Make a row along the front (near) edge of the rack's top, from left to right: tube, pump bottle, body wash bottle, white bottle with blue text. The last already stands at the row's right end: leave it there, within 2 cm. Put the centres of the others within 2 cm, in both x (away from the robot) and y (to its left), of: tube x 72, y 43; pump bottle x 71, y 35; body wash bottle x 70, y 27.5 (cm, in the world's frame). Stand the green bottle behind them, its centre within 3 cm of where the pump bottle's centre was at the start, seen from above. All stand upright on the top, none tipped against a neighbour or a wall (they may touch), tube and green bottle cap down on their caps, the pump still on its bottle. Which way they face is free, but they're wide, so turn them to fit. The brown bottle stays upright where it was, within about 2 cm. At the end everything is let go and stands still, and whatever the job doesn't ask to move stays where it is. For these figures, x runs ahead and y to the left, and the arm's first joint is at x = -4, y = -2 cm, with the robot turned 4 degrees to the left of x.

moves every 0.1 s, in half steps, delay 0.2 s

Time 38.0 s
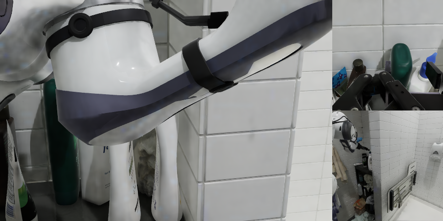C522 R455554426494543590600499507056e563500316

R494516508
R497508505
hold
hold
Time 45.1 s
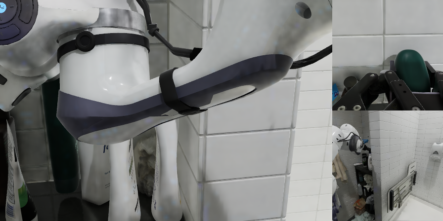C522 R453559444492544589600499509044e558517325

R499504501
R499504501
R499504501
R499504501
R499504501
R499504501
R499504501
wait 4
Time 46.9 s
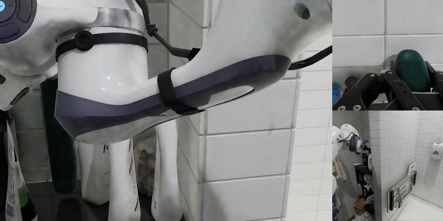C522 R451560444491545589600500510044e557518325

R474510491
R480512496
R485512498
R487516498
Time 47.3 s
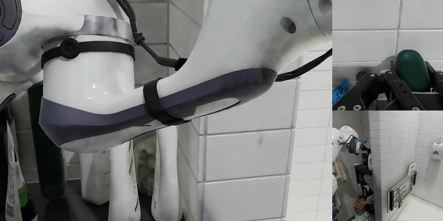C522 R447561442490545589599500511044e555521324

R492516497
R493514498
R495512497
R494508500
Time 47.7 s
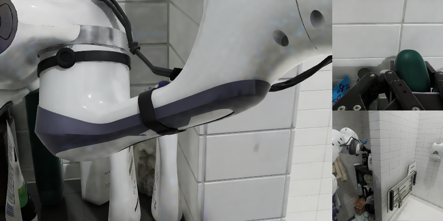C522 R446564442490545589599500511044e554523325

R493506498
R493502498
R493500498
R495500497
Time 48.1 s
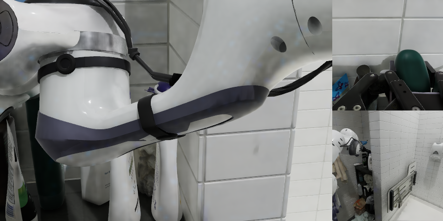C522 R446566442490546588599499511044e554524325

R495500497
R495500497
R495500497
R496500498
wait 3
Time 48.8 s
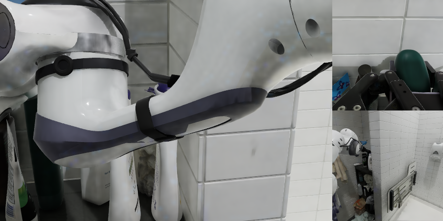C522 R446566441490545589599499512044e554524324

hold
hold
hold
hold
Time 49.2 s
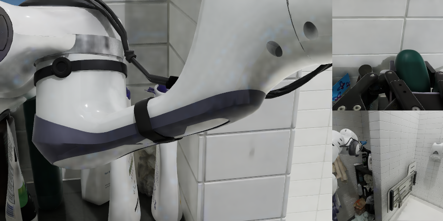C522 R446566441490545589599499511044e554524324

hold
R500500500501498499525
R500500500501498499525
R500500500501498499525
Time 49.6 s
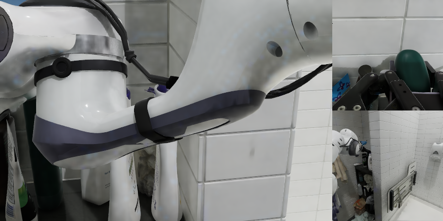C522 R446566441490545589599500511044e554524324

R500500500500498500519
R499482496497498500510
R498464494
R499448490492496499500
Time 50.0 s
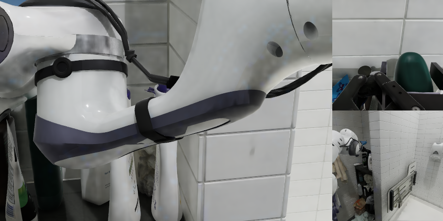C522 R446565442490544589599499511068e554524324

R502438485490494498500
R508444482485496498500
R517450483480496496500
R525464483479498495500
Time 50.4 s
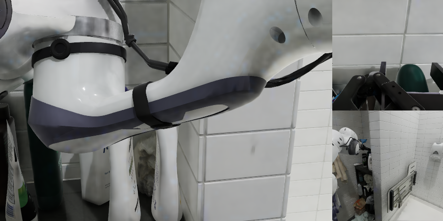C522 R445558442489543589599500512069e554523324

R531474483478498493500
R541484483472500493500
R551490479469500493500
R565496477462500494500
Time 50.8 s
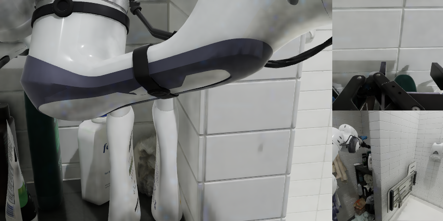C522 R447550442489549587599501512069e556519324

R578500473458502492500
R583510469455502492500
R581520465455502492500
R570532462458500492500
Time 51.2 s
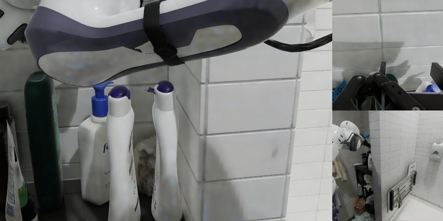C522 R457549443493563578600502508069e561514326

R560540462461498492500
R540532464471496494500
R529534463475496496500
R521532463478498496500
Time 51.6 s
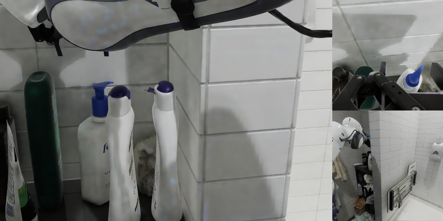C522 R466552442496574567600501505069e565510327

R519532461478498496500
R515528465480496496500
R512526468480496496500
R509526471482496498500
